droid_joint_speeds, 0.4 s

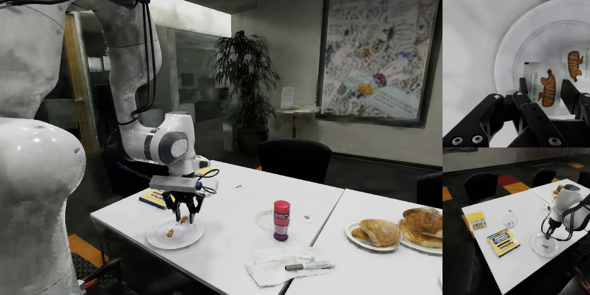R joints 10 18 0 -147 2 166 -12, 431 79 59, -1 1 -100, -32 95 2, 44. Camera -108 -440 509, 79 54 -28, 56 -83 -3

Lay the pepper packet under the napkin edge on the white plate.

[0.03, 0.14, -0.01, 0.04, 0.02, 0.09, 0.00, 0.62]
